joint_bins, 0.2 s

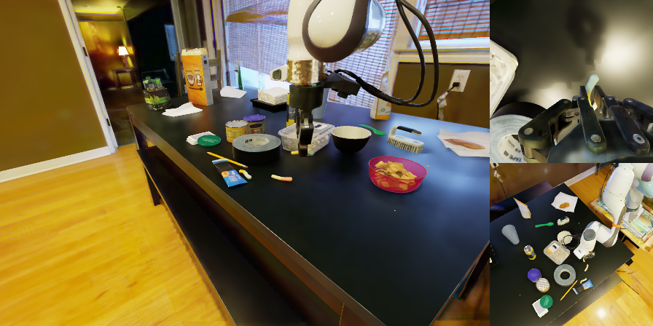R joints 1 26 5 -131 -8 156 -32, 522 60 74, -1 -1 -100, -70 71 0, 17. Camera 170 510 324, 72 -54 -45, -62 -78 -6

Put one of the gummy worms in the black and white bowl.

126 125 128 127 130 125 127 0
